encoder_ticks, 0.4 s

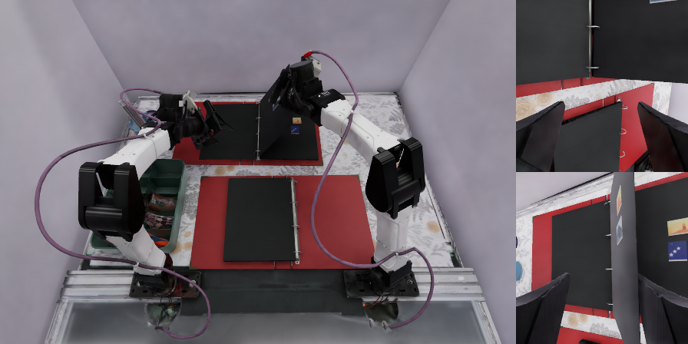R joints 27 118 104 -19 8 40, 523 -40 215, 81 24 -53, -4 -88 -47, 66. L joints -6 100 71 -14 31 -36, 433 156 161, 58 -57 -58, 3 -70 71, 80. Camera -128 21 852, 52 2 -86, 0 -100 -2
2353,3385,3236,1826,2144,2502,66,1978,3189,2860,1893,2395,1636,80

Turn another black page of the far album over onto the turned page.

2355,3380,3237,1827,2141,2498,65,1935,3110,2799,2068,2323,1478,80
